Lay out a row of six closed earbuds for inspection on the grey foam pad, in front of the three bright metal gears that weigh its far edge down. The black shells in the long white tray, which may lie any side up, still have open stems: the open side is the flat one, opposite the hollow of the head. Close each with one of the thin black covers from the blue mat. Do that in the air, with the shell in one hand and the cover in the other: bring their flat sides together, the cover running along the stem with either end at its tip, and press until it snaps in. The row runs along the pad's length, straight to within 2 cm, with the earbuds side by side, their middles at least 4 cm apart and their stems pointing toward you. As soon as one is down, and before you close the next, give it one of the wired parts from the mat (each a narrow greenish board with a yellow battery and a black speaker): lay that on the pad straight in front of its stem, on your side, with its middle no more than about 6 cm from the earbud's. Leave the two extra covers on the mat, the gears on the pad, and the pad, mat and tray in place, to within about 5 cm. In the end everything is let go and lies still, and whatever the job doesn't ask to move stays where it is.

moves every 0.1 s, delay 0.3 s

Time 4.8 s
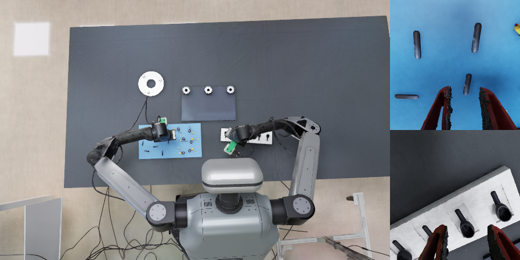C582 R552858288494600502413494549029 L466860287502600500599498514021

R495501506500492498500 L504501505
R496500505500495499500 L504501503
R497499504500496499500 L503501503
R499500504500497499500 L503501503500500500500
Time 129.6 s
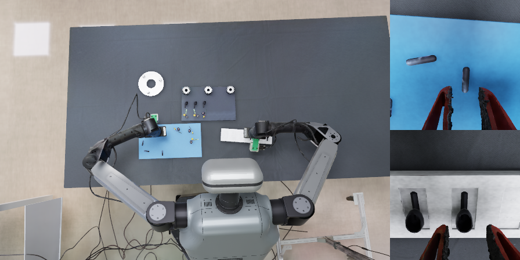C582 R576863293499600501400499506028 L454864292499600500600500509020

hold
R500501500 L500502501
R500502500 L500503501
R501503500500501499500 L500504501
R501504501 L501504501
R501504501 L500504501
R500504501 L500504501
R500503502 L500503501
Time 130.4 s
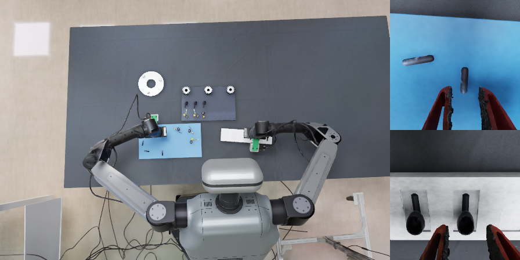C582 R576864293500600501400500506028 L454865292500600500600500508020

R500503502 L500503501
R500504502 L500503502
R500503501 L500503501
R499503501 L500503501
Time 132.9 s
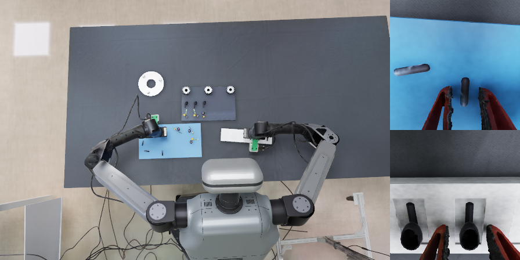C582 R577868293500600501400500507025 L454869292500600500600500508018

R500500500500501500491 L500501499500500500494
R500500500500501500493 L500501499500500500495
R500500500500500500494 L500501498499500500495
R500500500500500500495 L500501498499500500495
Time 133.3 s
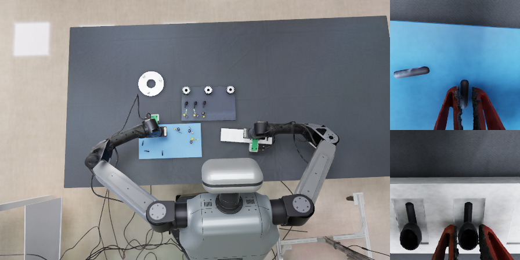C582 R576868293500600501400500507014 L454869293500600501600500508007

R500500500500500500495
R500500500500500500505
R499494500500500500490 L501495499
R499489500 L501489499
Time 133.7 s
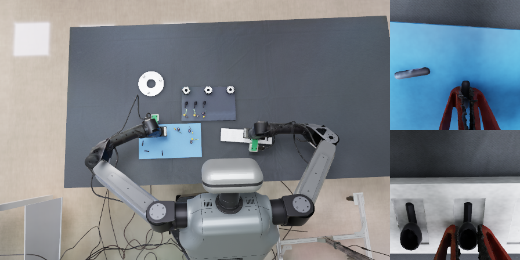C582 R576868293500600501400500507013 L454869293500600501600500508005

R496486501500502503490 L505485500500503496496
R493484503501504506490 L506481505502506494496
R491486504500507508490 L507481508503508492496
R492488504499509509490 L507482508503509491496
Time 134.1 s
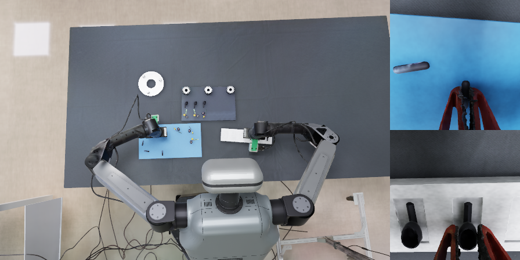C582 R575865293499600500400499509013 L455868291502600499600499507005

R491490504499510510490 L508484507504509490496
R490491504499510510490 L509485508504510490496
R490492504499509510490 L509486507504510490496
R489493504498509511490 L510487508504509490496
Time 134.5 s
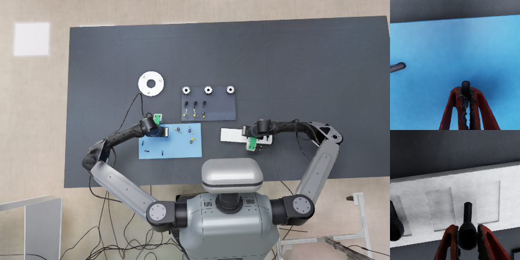C582 R570861294483599500404484523013 L461863293517599500598483491005

R489494504497509510490 L509488508505508490496
R490495505497510510490 L509489509505508490496
R490496507497510510490 L509489507505509490496
R491497506496509510490 L510490507505508490496
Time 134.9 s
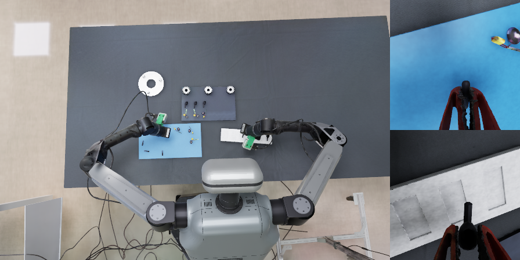C582 R564859295470595499410472534013 L466860293530595501593471477005

R490497505495509510490 L509490507506508490496
R490497504495510510490 L509491507506508491496
R490498504495509509490 L509492506506508491496
R490499503494509509490 L511492506506508490496
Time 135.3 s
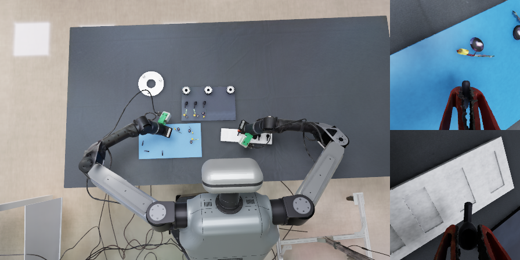C582 R558857297455589499421461547013 L472858295545589502583459461005

R489498503494509510490 L511492505506507490496
R489498503493508510490 L511492505507507490496
R490499504493508510490 L511492505507507490496
R489499505493508510490 L511493505507507490496
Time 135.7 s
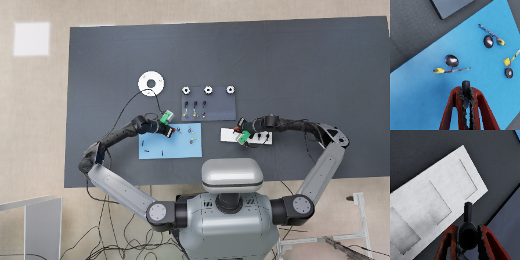C582 R552856299442581499434454559013 L477856297557582502570452447005

R488498503492508510490 L511493505507507490496
R488498503492507510490 L512492505507507490496
R488498503492507510490 L514492505508506490496
R487498503492506510490 L514492505509506490496
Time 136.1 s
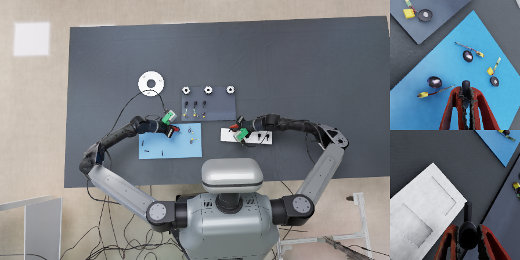C582 R547854300430572498449452571013 L482854298569572503556449435005

R487498503492506510490 L514492504509506490496
R486498503492506510490 L514492505508506490496
R486498502491505510490 L514492505508506490496
R486498503491505510490 L514492506509505490496
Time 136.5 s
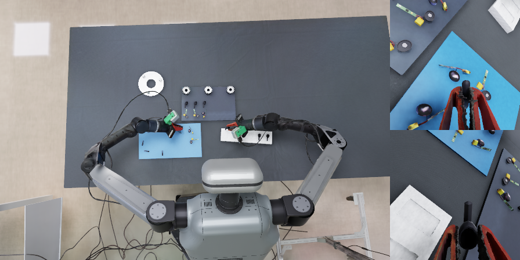C582 R542853302420560498463454581013 L487852299579561504542451423005

R486498504491505510490 L514492505509505490496
R486498503490504510490 L514493505509505490496
R486498502490504510490 L515492505509504490496
R485498503490504510490 L515492505509504490496
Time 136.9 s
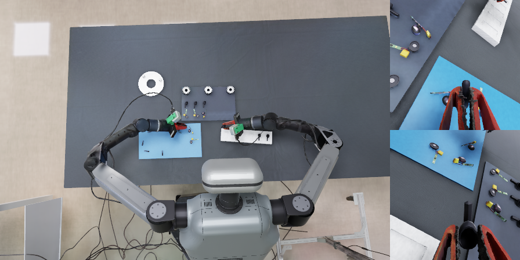C582 R536851303411545497477461589013 L493849301588547504526458413005

R485498503489504510490 L515492504510504490496
R485498503489503511490 L515492504510503490496
R485498502490502510490 L515492504509503490496
R486499501490502509490 L513493504509503491496
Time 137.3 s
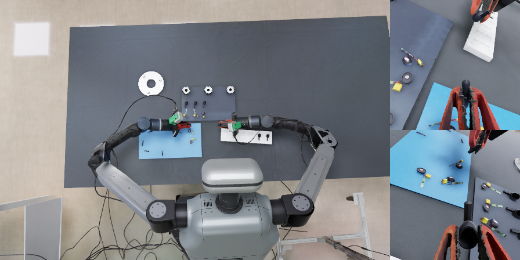C582 R530850305405531497487471595013 L499847302594533505516469406005

R490498500493501506490 L510494503506502494496
R492499500494501505490 L509494502505501494496
R492498501494500506490 L509492503507502493496
R491499500494500506490 L510493503507502493496
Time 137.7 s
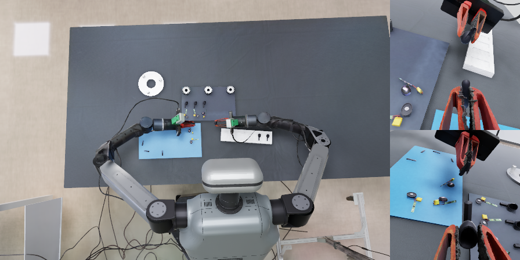C582 R526849306402521497492480598013 L503847303597524505511477403005

R494499499496500504490 L507494503504501496496
R495498498497500503490 L506495502503501496496
R496498499498500503490 L506493503505501495496
R497499499 L505494502504501497496
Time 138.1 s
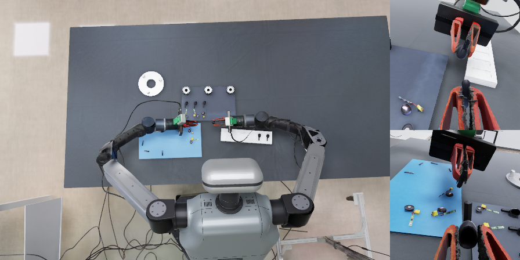C582 R524849307401514496494487599013 L506846304599516505508485401005

R497499499498499502490 L505494502503501497496
R497498500497500503490 L503494503504501497496
R496499500497500503490 L504494502503501497496
R495499499497500503490 L504494502503500497496
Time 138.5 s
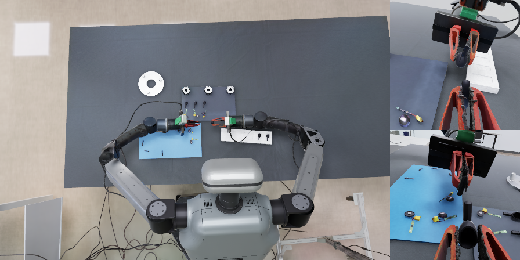C582 R523848307401511496495489599013 L508845304599510505506490401005

R495499499497500503490 L504494503504500497496
R495498499497499503490 L504494502504501497496
R496499499497499503490 L504494502504501497496
R496498500497500504490 L504494503504501497496
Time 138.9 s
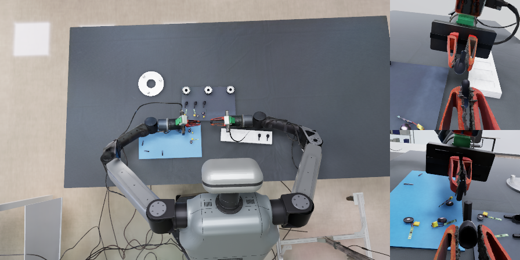C582 R521848307400507496496493600013 L510845304600507505506494400005

R497499499498500503490 L503494502502500498496
R497499499498500502490 L503494502502500498496
R496498499498499502490 L503494502503501497496
R497499499 L503494502503501498496
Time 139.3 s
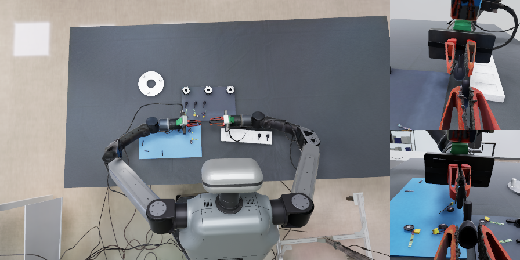C582 R520848307400503496496497600013 L511845305600504505505497400005

R497499499499500502490 L503495503
R497499500 L503494503502500498496
R497499499 L503494503
R497498499 L503495502
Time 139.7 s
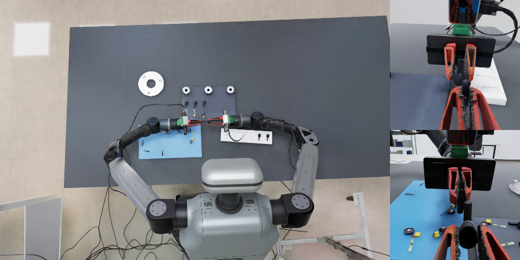C582 R519848307400502496496498600013 L512844305600502505505499400005

R496498499 L503494502
R497498499 L502494502
R497498499 L502494502
R496499500 L503494502
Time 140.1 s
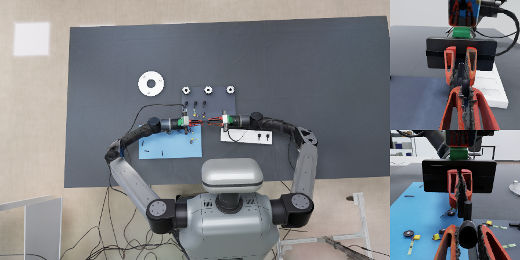C582 R518848307400501496496498600013 L513844305600500505505499400005

R497499500 L503494502
R498499500 L502494502
L501494502
L500494502
